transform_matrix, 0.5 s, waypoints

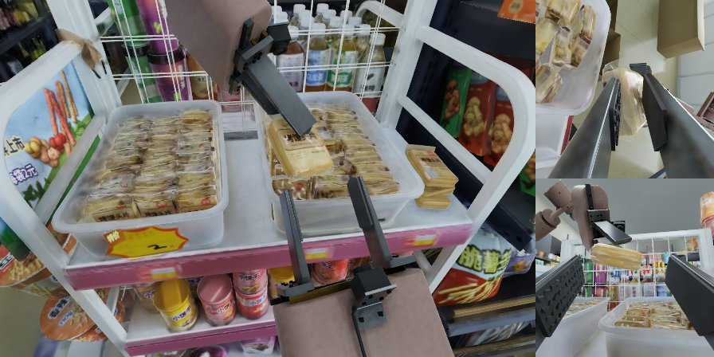R 477 -144 136, 48 68 56, 82 -57 -1, 69. L 511 -83 185, 6 -78 -62, -39 -59 70, 17. Camera 275 -234 345, 59 48 -65, 63 -78 0
right matrix: -0.311 0.820 0.482 0.477 -0.461 -0.573 0.678 -0.144 0.831 -0.011 0.556 0.136; gripper: 0.069
left matrix: 0.917 -0.395 0.055 0.511 -0.207 -0.589 -0.781 -0.083 0.341 0.705 -0.622 0.185; gripper: 0.017

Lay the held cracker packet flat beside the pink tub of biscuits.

right matrix: -0.323 0.820 0.472 0.490 -0.468 -0.572 0.674 -0.125 0.823 -0.004 0.569 0.150; gripper: 0.058
left gripper: 0.014
